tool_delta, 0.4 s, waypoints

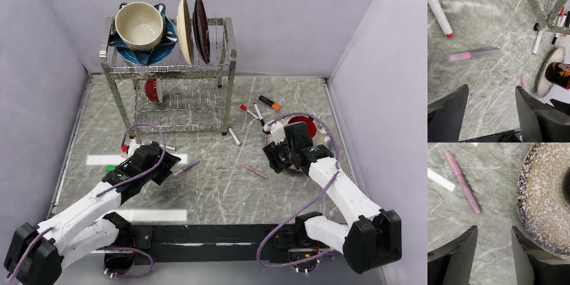R 243 848 422, -27 83 49, 81 -9 58, 45. L -126 845 397, 27 68 68, 54 -69 48, 61. Camera 956, 2 87 50, 100 -2 0

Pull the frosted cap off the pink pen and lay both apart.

R485470541526494473499 L496512499495497492499
